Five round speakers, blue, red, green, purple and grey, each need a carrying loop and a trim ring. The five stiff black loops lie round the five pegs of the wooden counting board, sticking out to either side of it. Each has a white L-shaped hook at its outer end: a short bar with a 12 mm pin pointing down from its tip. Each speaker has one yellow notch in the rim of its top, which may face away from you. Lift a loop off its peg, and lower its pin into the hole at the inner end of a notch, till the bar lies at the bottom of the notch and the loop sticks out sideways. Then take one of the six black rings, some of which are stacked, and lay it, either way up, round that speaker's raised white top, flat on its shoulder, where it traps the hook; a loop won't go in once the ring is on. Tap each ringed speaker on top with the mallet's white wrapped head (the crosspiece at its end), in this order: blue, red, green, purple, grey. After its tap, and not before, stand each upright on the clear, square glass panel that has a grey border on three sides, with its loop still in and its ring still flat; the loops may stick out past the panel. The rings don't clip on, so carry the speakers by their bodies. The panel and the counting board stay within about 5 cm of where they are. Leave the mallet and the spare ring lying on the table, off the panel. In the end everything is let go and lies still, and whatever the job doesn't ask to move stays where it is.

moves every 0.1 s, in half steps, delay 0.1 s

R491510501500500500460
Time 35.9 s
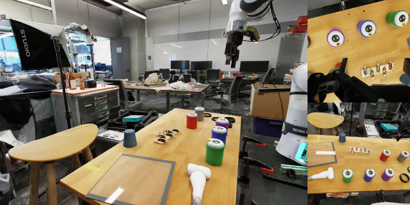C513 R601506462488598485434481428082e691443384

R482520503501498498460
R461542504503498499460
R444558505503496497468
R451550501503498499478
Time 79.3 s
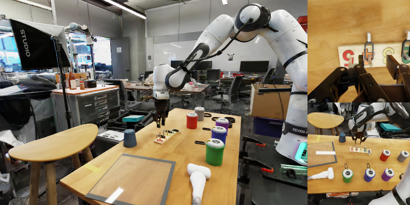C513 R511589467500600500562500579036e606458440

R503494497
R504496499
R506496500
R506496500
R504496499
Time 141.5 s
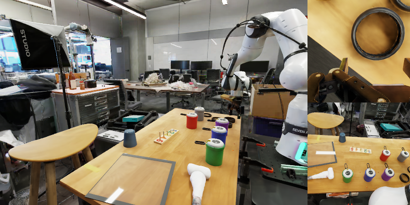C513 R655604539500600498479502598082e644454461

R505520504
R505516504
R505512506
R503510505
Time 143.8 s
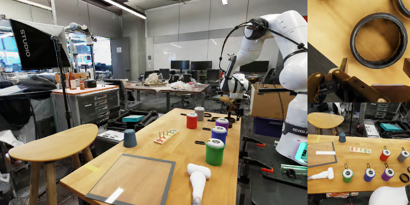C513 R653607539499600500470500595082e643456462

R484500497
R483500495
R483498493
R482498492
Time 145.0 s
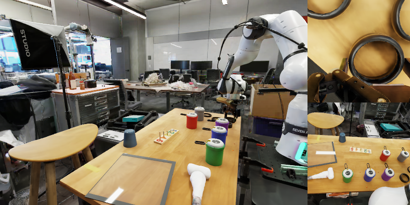C513 R646608538499600500467499594082e641456462

R495492496
R497492497
R497494495
R499494496
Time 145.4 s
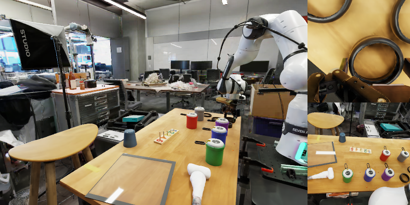C513 R645607538499600501467499595082e641456461

R501496496
R504496499
R506498500
R506500500
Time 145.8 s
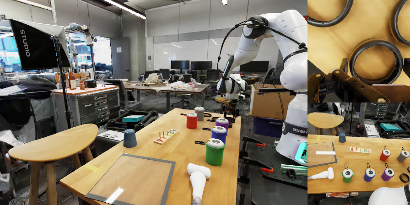C513 R645607537500600501468499595082e641455461

R504500499
hold
hold
hold
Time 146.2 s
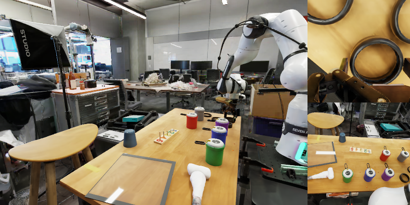C513 R645606537500600501468499595082e641455461

R500502500498500499460
R500502500498500499460
R501502498497500501460
R501504498497500501460
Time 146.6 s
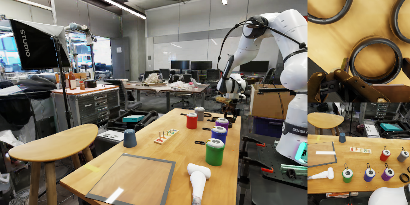C513 R646606537500600501468499595079e641455461

R500504500497500501460
hold
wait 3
R498490499
R496478499
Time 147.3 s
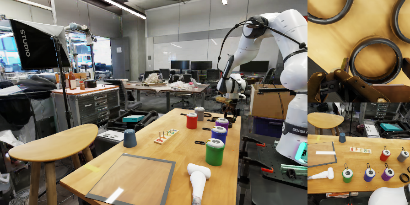C513 R645606537500600500468500595079e641454460

R481456494
R465434491
R442428486
R422430475
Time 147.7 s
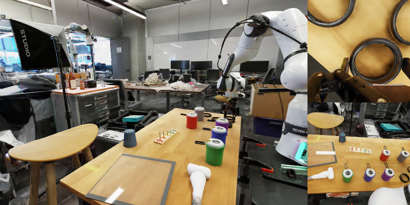C513 R641600536500600498468502595079e640452457

R415438465
R412446460504502499490
R417450459
R418450461
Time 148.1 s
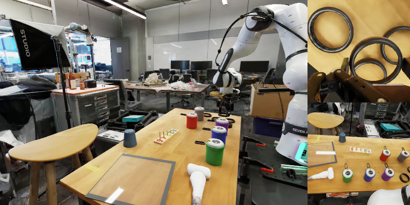C513 R627594532500600498468502595079e637447450

R442460471
R442460471504504499490
R438458472
R426456468
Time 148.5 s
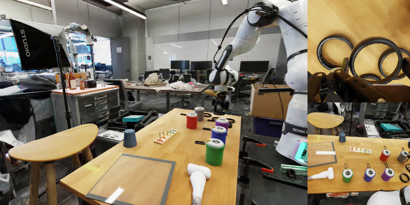C513 R617590528500600498469502595079e635445445

R439462474
R435460473
R434458471
R424456468
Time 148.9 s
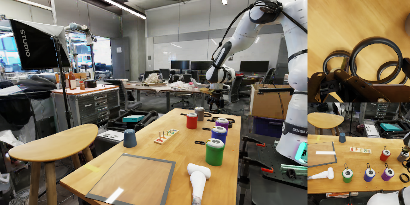C513 R607586524501600498469502595079e634443441

R439462474
R433462473504502501490
R429462473
R417458470
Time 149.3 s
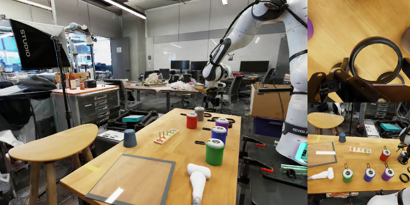C513 R599582520501600498470502595079e633442438

R429464478
R423468478504502501490
R419474478
R409478477
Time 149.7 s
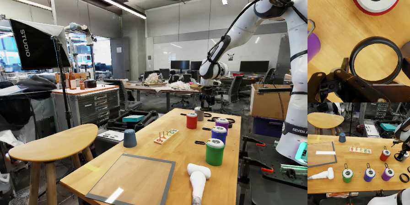C513 R589579516501600498471502596079e632441435

R399482474503502503490
R402486477
R415492484
R428502490
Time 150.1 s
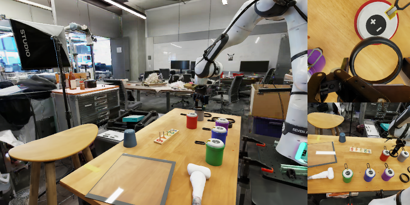C513 R577577510500600498471502596079e629441433

R439512495
R448516498504502501490
R453516502
R460516506
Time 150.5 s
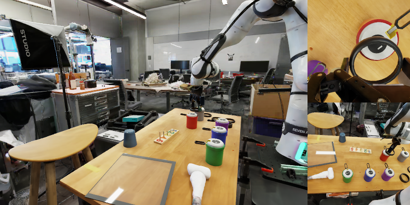C513 R572579508501600498471502596079e627442434

R464518508
R467518511506502502490
R469518511505502504490
R469518511507502504490
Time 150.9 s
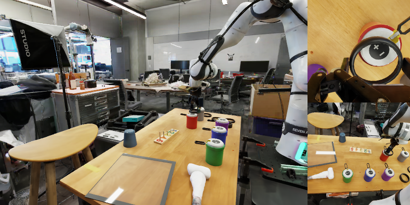C513 R570581507502600497472503596079e625443435

R469518513507500504490
R469514511507500504490
R469510511506500506490
R470506514506500506490
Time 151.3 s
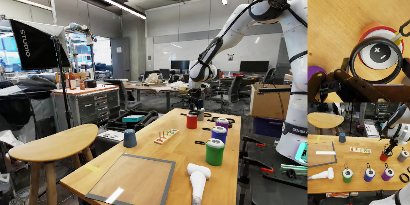C513 R570583507502600497472503596079e624444435

R471502512506500506490
R471502512506500506490
R471500512506500506490
R476502509505502504490
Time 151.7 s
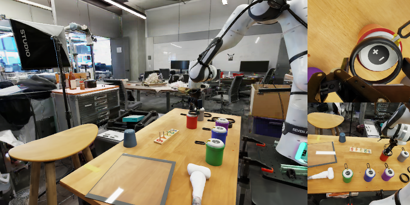C513 R568583508501600499471501596079e623444436

R484502505
R492502504
hold
hold
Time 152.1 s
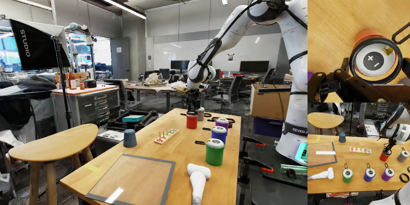C513 R566584509500600501472500596079e623445436

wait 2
R502500501
R502504501
R502506501
R502510501
R502512501
R502514501
R502516501
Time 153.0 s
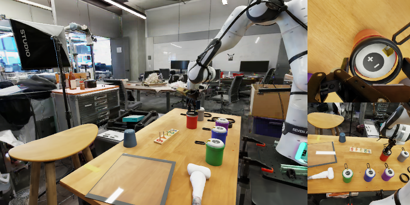C513 R566585509500600501472500596079e622445436

R500516500
R500512500
R500508500
hold
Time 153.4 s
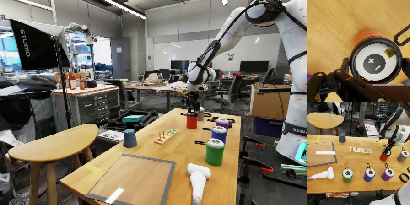C513 R567587509501600501473500596079e621446437

hold
hold
hold
R501500498499498502514
hold
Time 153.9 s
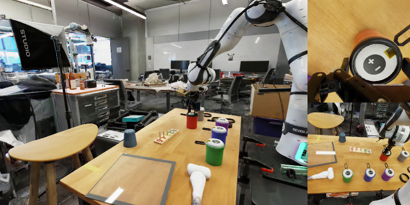C513 R566587509500600501473500596081e621446437

hold
hold
hold
hold
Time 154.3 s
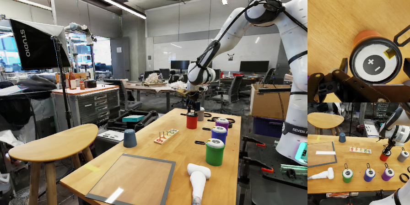C513 R566587509500600500472500596082e621446437

hold
hold
hold
hold
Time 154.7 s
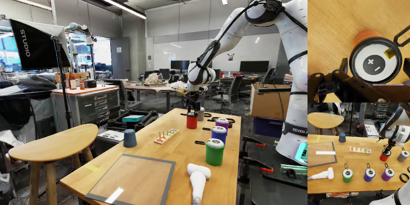C513 R566587509500600500472500596082e621446437

R501494498
R501486498
R502474501
R505462504
R519450525500492500500
R534444544499484497500
R552454562497476497500
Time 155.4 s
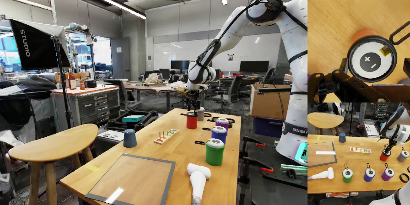C513 R568583513498600501468498595082e624445438

R560466576497470495500
R561478580497468495500
R558486581497466495500
R554494582497464495500
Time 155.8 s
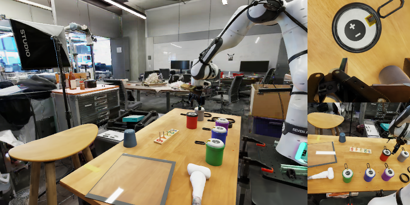C513 R576579523498600502455498589082e627445440

R551498585497464495500
R534502563495474494500
R534502565495474494500
R535500568495472494500
